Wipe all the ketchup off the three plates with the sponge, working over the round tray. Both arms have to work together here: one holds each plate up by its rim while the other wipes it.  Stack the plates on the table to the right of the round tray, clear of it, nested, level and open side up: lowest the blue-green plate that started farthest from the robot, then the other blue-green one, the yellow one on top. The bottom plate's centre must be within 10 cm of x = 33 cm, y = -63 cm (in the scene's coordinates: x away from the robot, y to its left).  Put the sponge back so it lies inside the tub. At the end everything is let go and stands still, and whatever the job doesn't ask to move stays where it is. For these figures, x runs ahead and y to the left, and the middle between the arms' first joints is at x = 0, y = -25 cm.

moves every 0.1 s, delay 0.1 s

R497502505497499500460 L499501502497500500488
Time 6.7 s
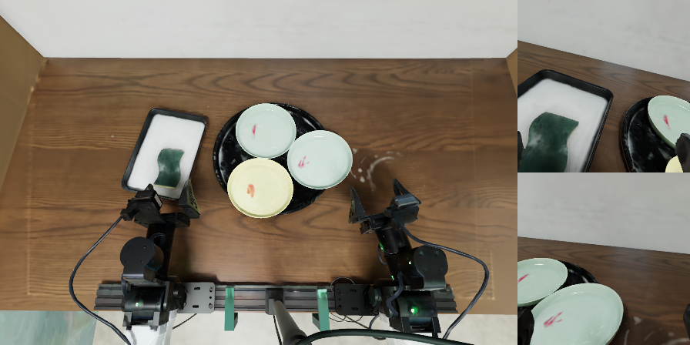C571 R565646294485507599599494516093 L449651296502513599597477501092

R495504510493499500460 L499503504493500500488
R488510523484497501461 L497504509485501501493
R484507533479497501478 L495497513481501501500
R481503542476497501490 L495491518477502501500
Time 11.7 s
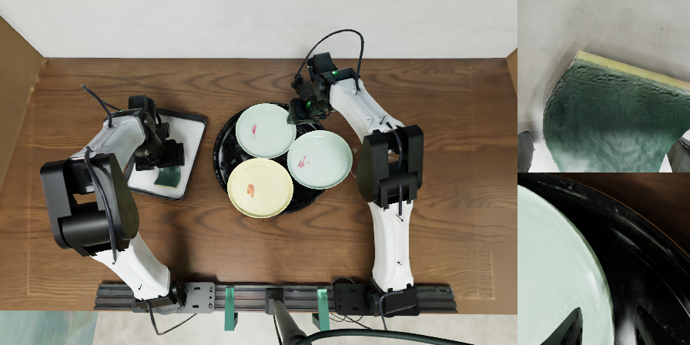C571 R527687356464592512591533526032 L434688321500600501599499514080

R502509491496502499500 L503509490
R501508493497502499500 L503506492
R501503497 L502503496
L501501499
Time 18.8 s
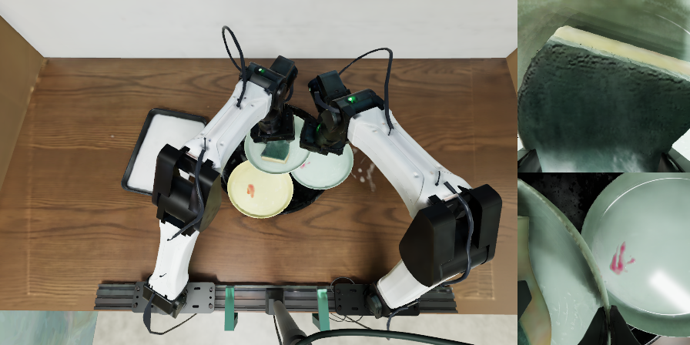C571 R535664324489598515596515478004 L514667330522597498597478502054

L504508484496483503490
L508508493498504503490
L508509503498520503490
L504510516500532503490
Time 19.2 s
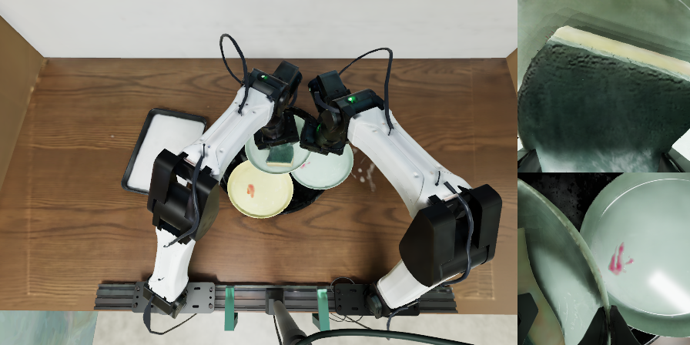C571 R535664324489598515597514478004 L515665327522598499597479513054

L501519524500538502490
L492524517499529501490
R499501501 L483525509500518500490
L476523499497497501490
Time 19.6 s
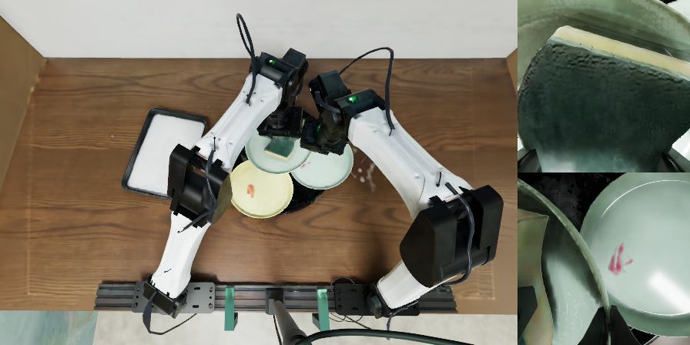C571 R536663324489598516597514478004 L517665332520598496596480483054

L473521490494480502490
L482512484492469503490
L489511482491462504490
L499510483493470503490
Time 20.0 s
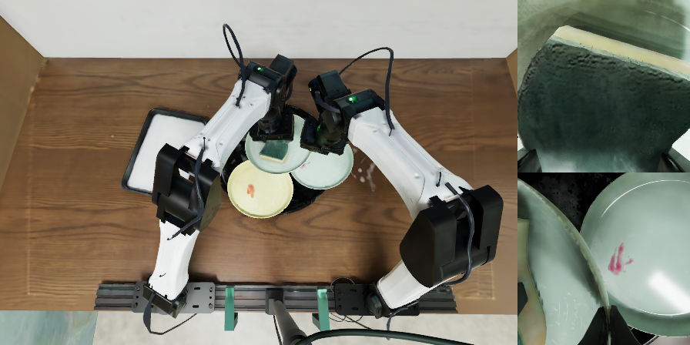C571 R535663324489598516597514478004 L513667330522597498597478498054

L506508483495481503490
L510508492497502503490
L509510503498519503490
L503511517500531503490
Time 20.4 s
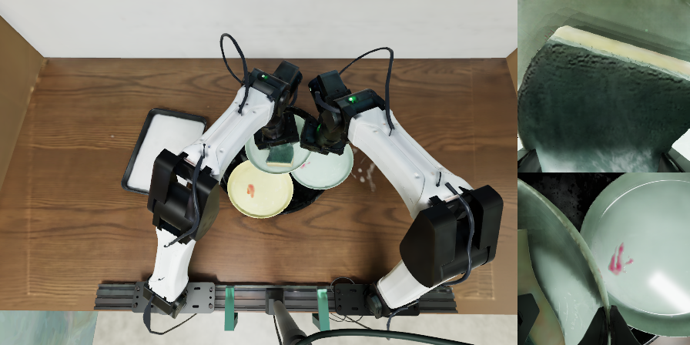C571 R535663324489598516597514478004 L515665327522598499597479513054

L501519524500538502490
L492523517500529501490
L483524509500518500490
L476523499497497501490
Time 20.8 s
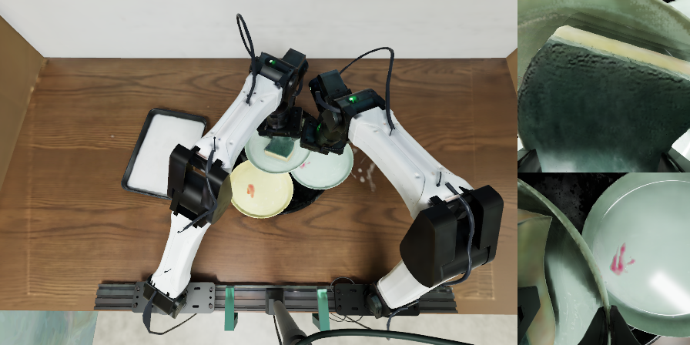C571 R535663324488598516596515478004 L517665332520598496596480483054

L473520490493480502490
L482504489494481503490
L490495492494486504490
L491483496496492503490
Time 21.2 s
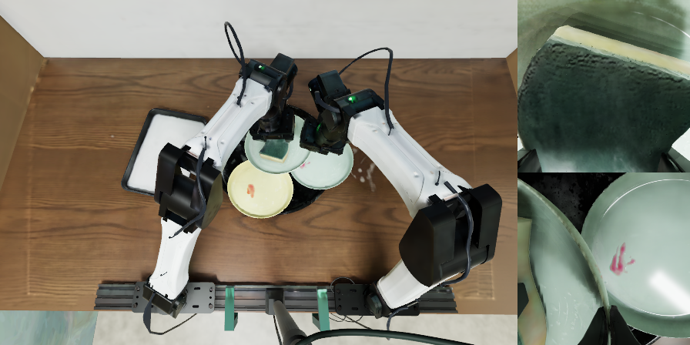C571 R535664324488598515596515478004 L513666330521598495597478493054

L491471503499495502490
L490473508500496501490
L490481509
L490499508499498502490
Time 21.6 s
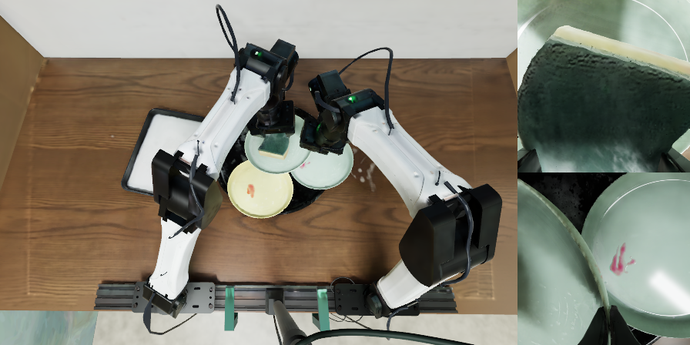C571 R535664324488598516596515478004 L512654328521598496598478497054

L490512508497498502490
L491519505496498503490
L491519505495498503490
L492519504495498503490
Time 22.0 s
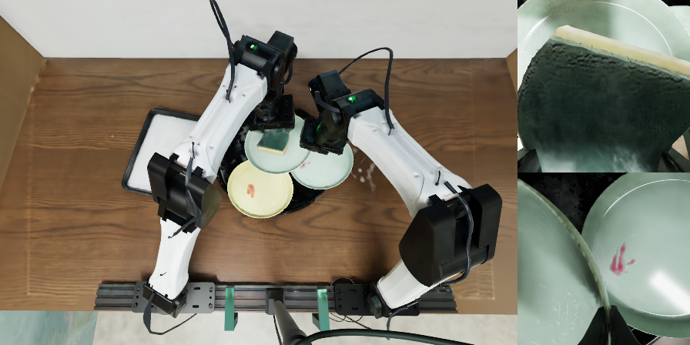C571 R535664324488598516596515478004 L512651329522597498597478497054

L492519504495498503490
L494517504496499503490
L496512502497499502490
L498505501
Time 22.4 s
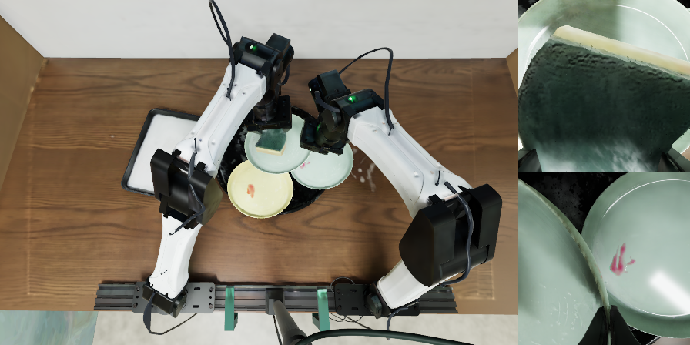C571 R535664324488598516596515478004 L510655330521598495598479500054

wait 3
R507501498
R515501497500501500498
R535503490500503501498
R556505484500505502498
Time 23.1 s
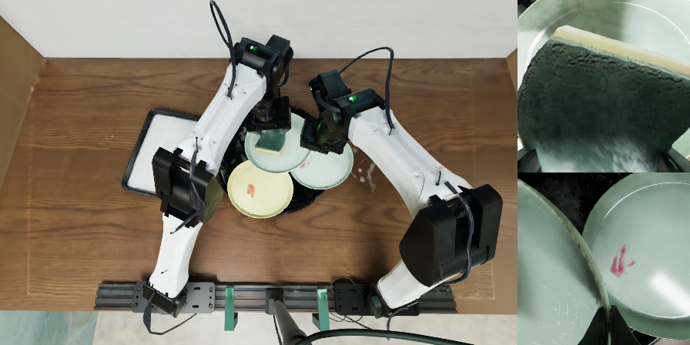C571 R536663325488598517596515478004 L510656330520598494598480500054

R573507478500506503498
R576507475500505504498
R575509473499503505498
R572510473499501505498
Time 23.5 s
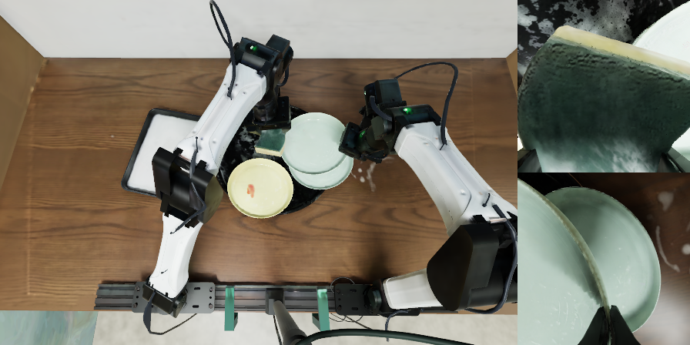C571 R561664320489597520592518466004 L510655330520598494598480500054

R571511473500500506498
R569511473500500506498
R568510473501500507498
R566511473501499507498
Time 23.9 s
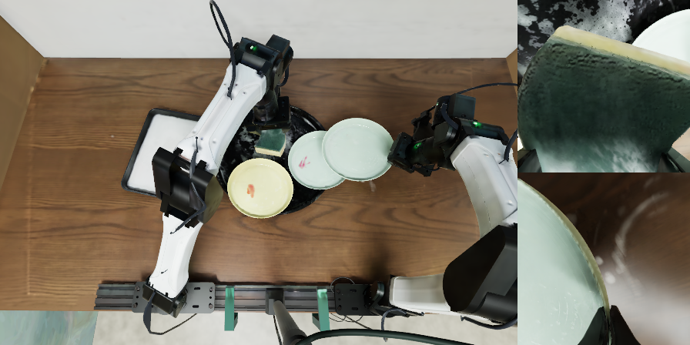C571 R589665314488596523588521458004 L510655330520598494598480500054

R563514473500499508498
R562516477500498508498
R552518483501498507498
R542521487502497506498
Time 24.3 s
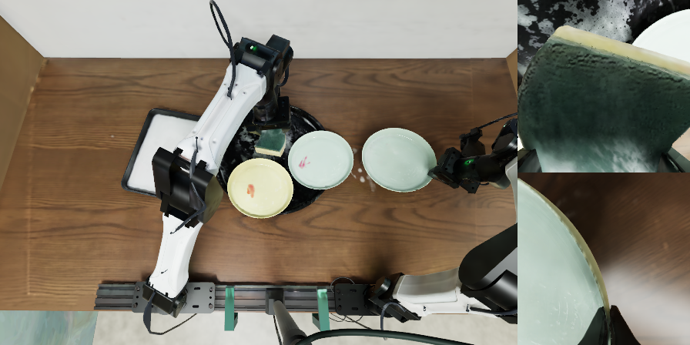C571 R614668306485596524584525452004 L510655330520598494598480500054

R523530492502496506498
R511538495502497505498
R501541497501497505498
R491545492498498507498
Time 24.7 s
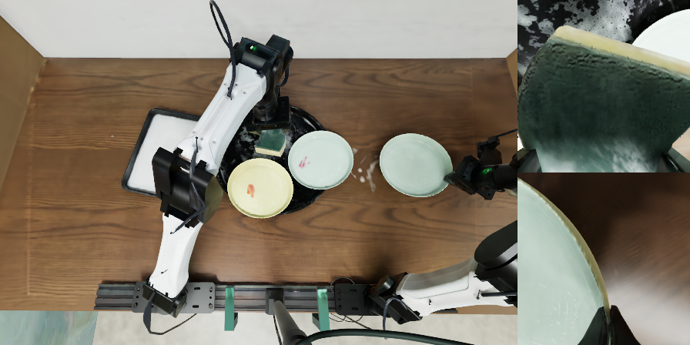C571 R626675306486595527585526453004 L510655330520598494598480500054

R488543489497499508498
R488539488497499507498
R488530489498500507498
R488524489498500507498
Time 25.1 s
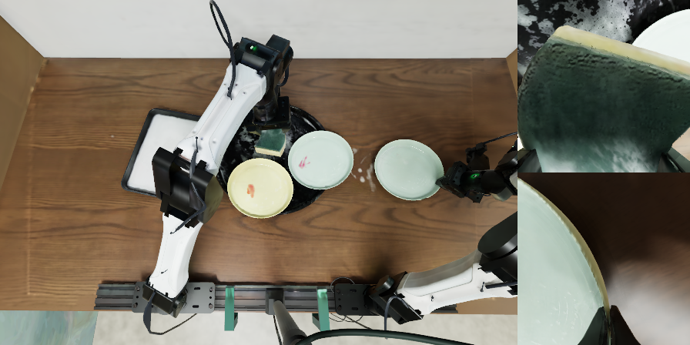C571 R626685306485595527585526454004 L510655330520598494598480500054

R488518489498500507498
R489515490498500507498
R489514490498500507498
R489514490498500506498
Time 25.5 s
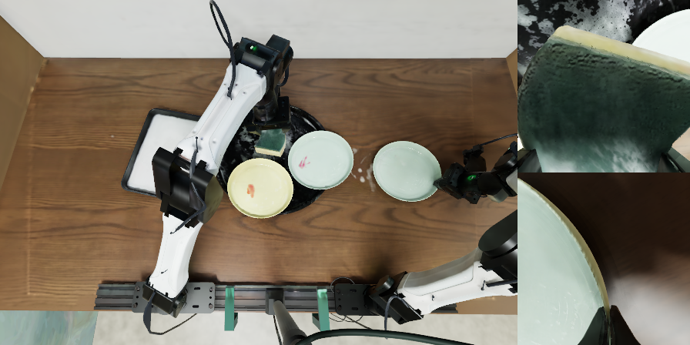C571 R626687306485595527585527454004 L510655330520598494598480500054

R489514490498500506498
R489514490498500506498
R492511492498500506498
R495506495499500503498
R497504496
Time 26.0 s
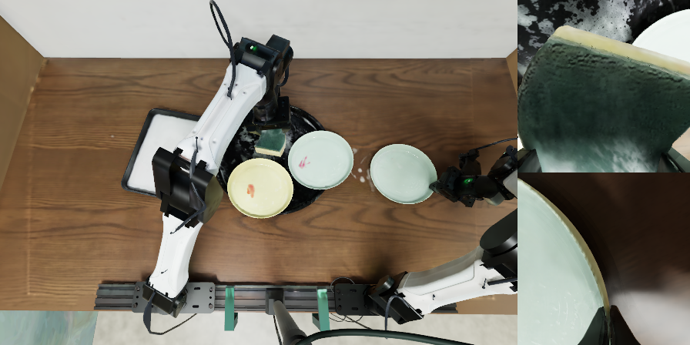C571 R624689304480594526583530454004 L510655330520598494598480500054

R498502497
R500501498
R501501498
R501501498
R500501498
R501501498
R501501498
hold
R501498498499500500529
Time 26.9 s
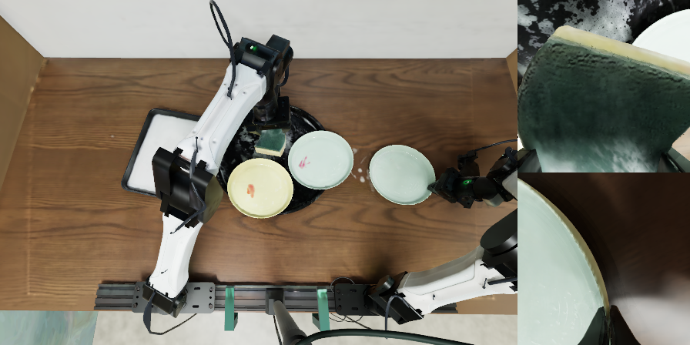C571 R623690304479594526583531454004 L510655330520598494598480500054

R501496498500499500529
R502487498500500500517
R503478499
R505460501
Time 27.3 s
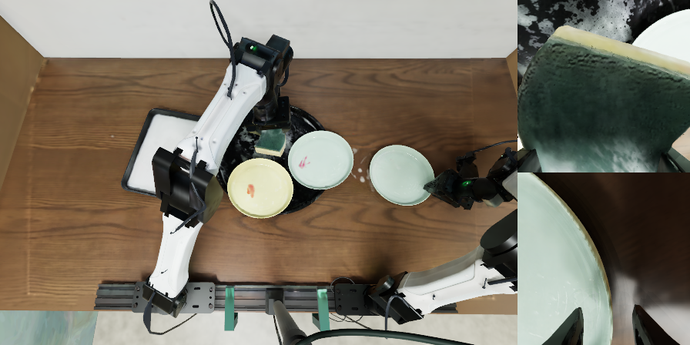C571 R622690301477595522583531454031 L510655330520598494598480500054

R510443506505501496500
R503437514507500493500
R493441517507499492500
R472454519503498492500
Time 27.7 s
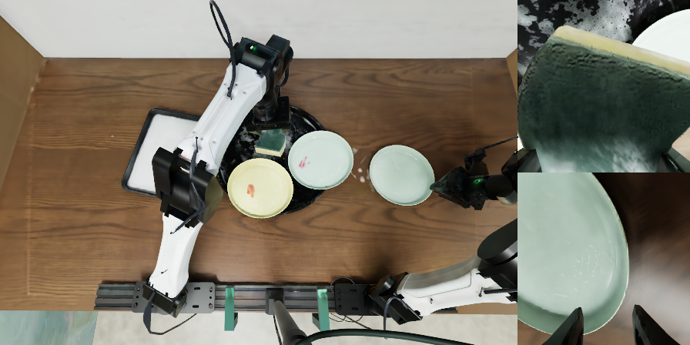C571 R620678299476595520583530454031 L510655330520598494598480500054

R455462523501497493500
R441469525499497493500
R434475521498499494500
R430481519496501494500
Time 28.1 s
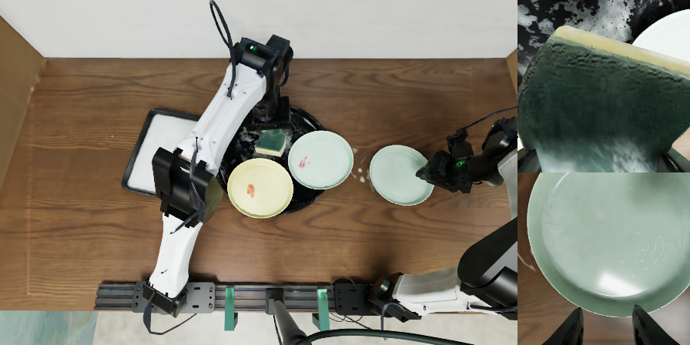C571 R604669306482597517590523463031 L510655330520598494598480500054

R430483517495502495500
R433483517495503495500
R438479520498504494500
R455479522501506494500
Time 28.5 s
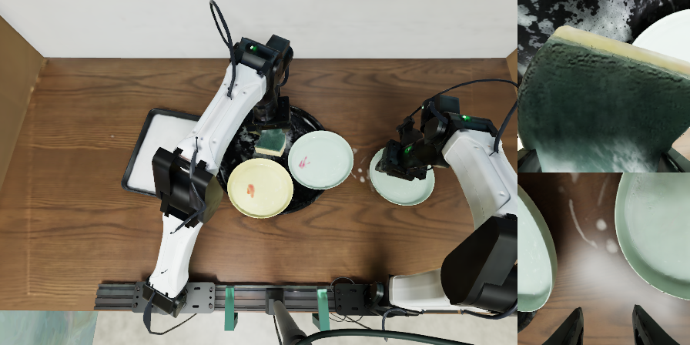C571 R578666310485599507594516470031 L510655330520598494598480500054

R469485519501507496500
R486490513501507498500
R495491511502506499500
R498490509503505499500
